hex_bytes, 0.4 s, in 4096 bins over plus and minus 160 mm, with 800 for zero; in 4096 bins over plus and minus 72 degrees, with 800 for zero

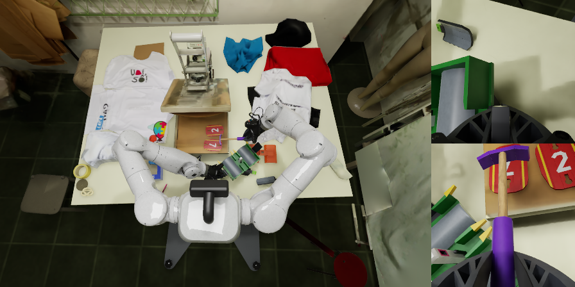R 152 1130 408, -54 83 -16, 7 24 97, 19. L 33 1235 217, 67 74 -4, -66 56 -50, 10. Camera 1343, -1 95 32, 100 1 0

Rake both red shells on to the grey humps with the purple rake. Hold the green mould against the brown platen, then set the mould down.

800800800800800800FFF7FE7098B88287C57B3FFF
